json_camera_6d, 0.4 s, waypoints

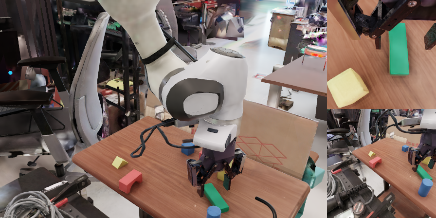R 123 198 733, -1 89 46, -94 15 -30, 68. Camera 546, 0 -89 -46
{"arm": {"position": [0.123, 0.198, 0.733], "rotation": [0.337, 0.437, -0.834, -0.941, 0.148, -0.303], "gripper": 0.068}}

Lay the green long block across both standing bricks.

{"arm": {"position": [0.128, 0.212, 0.740], "rotation": [0.338, 0.431, -0.837, -0.941, 0.158, -0.299], "gripper": 0.068}}
